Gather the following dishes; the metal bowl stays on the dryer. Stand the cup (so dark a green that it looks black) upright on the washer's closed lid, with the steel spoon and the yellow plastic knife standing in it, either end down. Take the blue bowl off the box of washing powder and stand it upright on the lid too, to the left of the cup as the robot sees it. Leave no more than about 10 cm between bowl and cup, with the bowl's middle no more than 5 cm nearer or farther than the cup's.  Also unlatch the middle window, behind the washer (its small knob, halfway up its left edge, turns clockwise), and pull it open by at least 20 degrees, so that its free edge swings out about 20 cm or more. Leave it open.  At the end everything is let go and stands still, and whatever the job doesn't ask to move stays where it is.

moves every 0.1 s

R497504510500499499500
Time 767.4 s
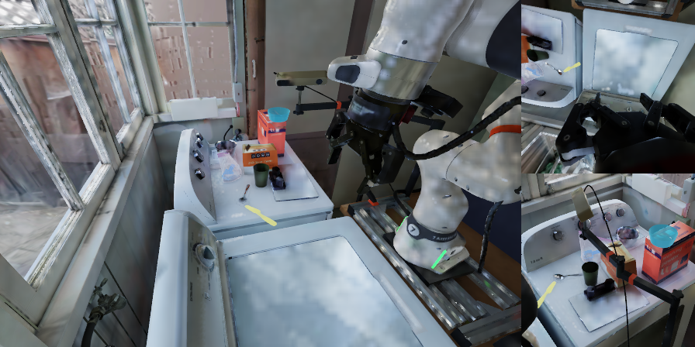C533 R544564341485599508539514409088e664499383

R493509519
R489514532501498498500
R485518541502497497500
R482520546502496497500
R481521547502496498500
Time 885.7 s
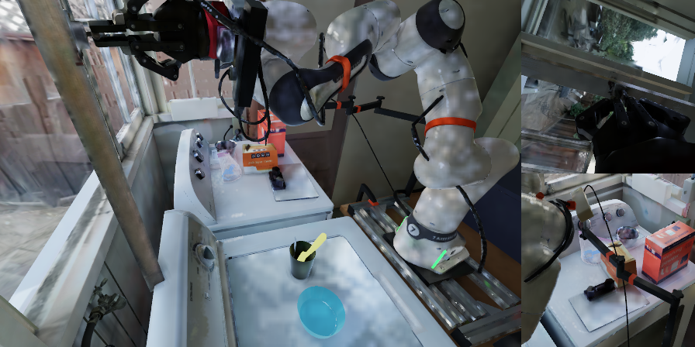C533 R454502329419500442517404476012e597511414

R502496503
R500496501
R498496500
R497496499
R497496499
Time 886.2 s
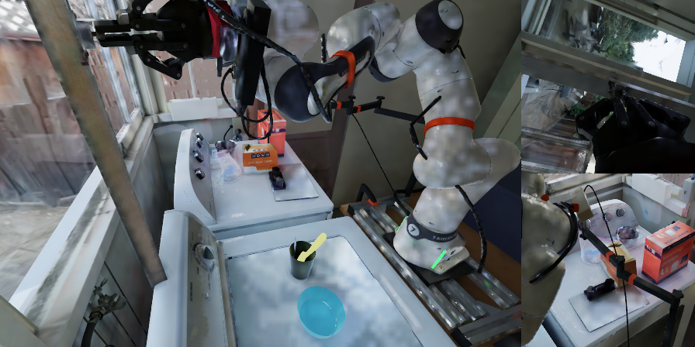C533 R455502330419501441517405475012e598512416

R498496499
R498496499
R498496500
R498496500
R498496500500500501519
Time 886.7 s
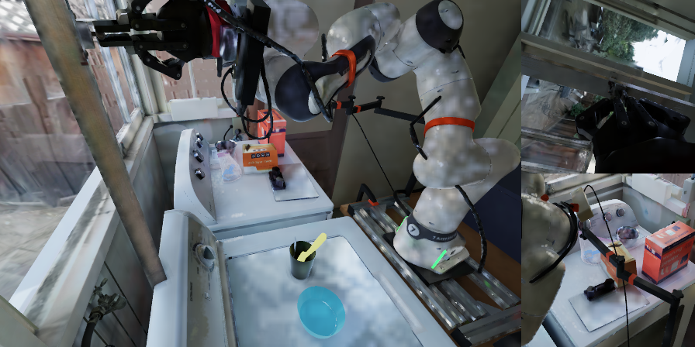C533 R455502330419501441516404476012e598512416

R498496500500500501519
R503496503500500501519
R509499504500500501511
R519505506
R526506507
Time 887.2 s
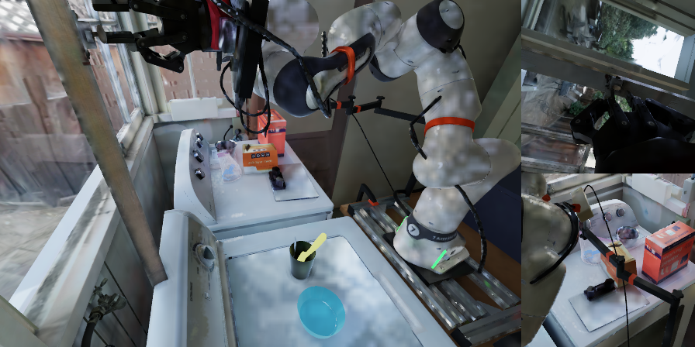C533 R455498334418499443518404476032e599512417

R527510505
R527518503501497498500
R525522500501497498500
R524522498501497498500
R523521497501497498500
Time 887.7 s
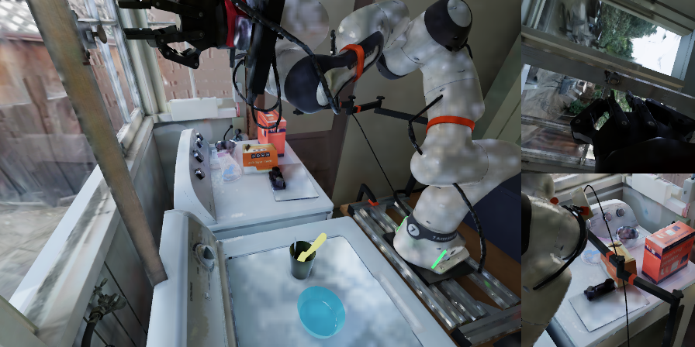C533 R460498338417499444518405476032e605511420

R519519495501496499500
R518519495501496499500
R518519495501496499500
R520520495501496499500
R521520495502496499500
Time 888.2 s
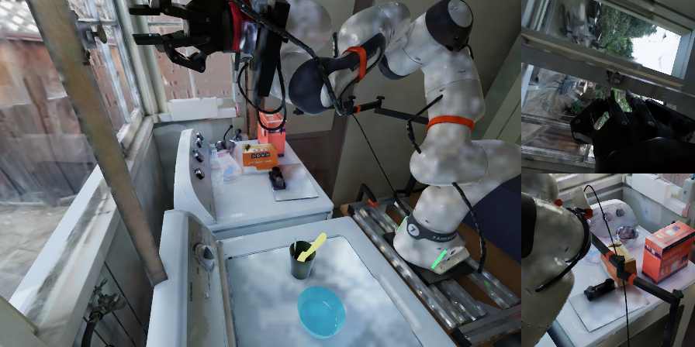C533 R462500340417499444517404477032e607512421

R520518494502497500500
R518517493502497500500
R516516491502497500500e506503507
R514516490503497499500
R513515490502497499500
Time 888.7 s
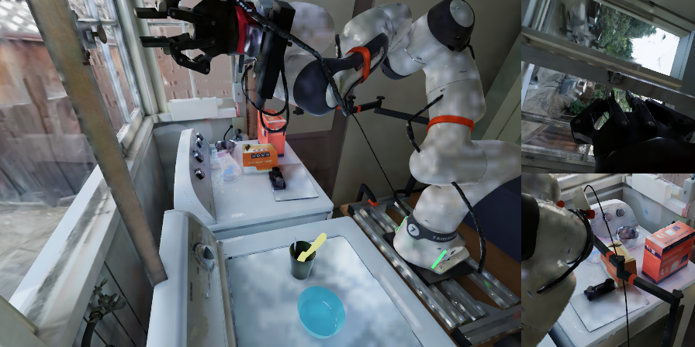C533 R463500340417498444518405476032e608512422

R512515491501497498500
R510514494501497498500
R507509497
R504504499
Re500500500
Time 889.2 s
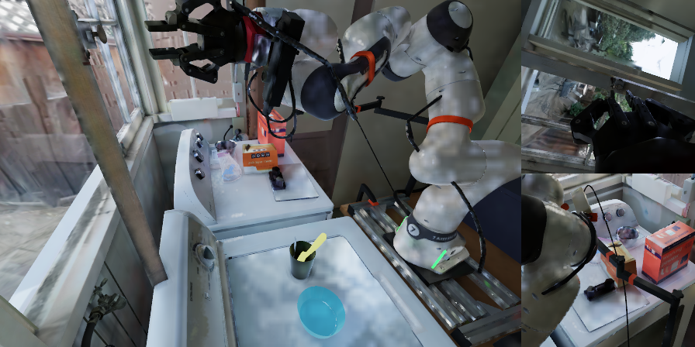C533 R467504338419499441518405476032e609513424

Re499498498
R497500500
R494499502
R494498501
R495498500
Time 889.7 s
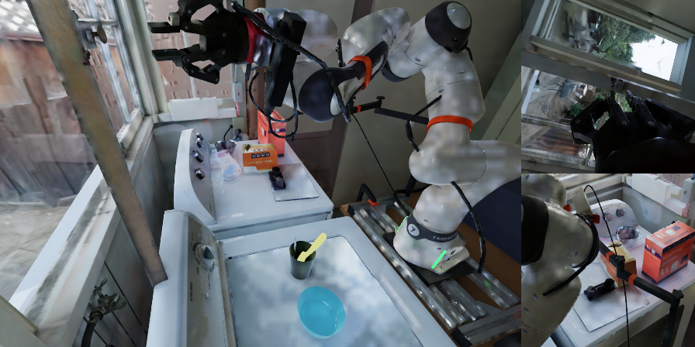C533 R467504339419500441518404476032e609513425

R496498498
R496499497
R497500496
R498500496
R498501497
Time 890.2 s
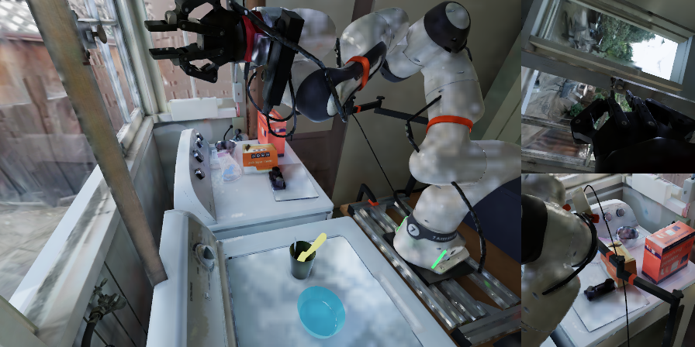C533 R466504338419500441517404476032e609513425

hold
hold
hold
hold
R501499502
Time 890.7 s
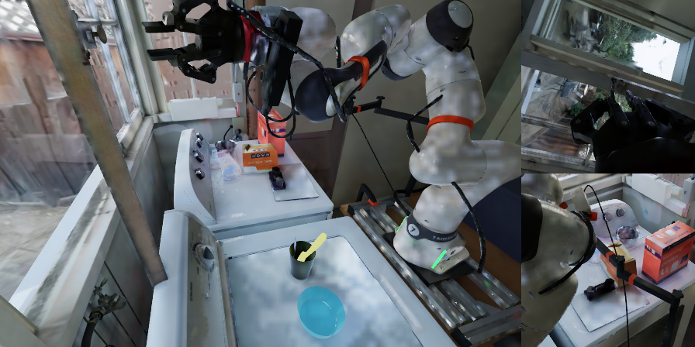C533 R466504338419501441517405475032e609512423

R501499502
R502499502
R502499501
hold
hold
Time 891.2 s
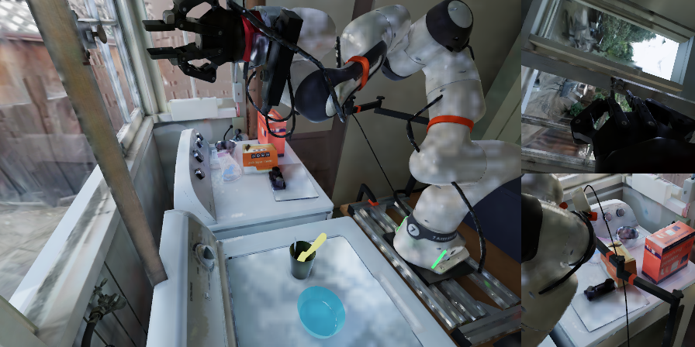C533 R466504338419500441517405476032e609512423

hold
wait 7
R501501499
R501502499
R501502499
hold
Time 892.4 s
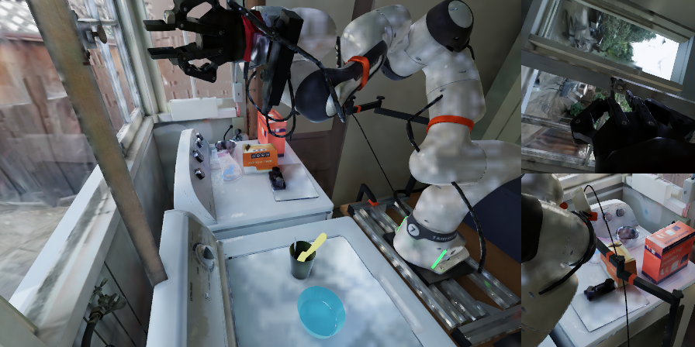C533 R466504338419500441517405476032e609512423

done
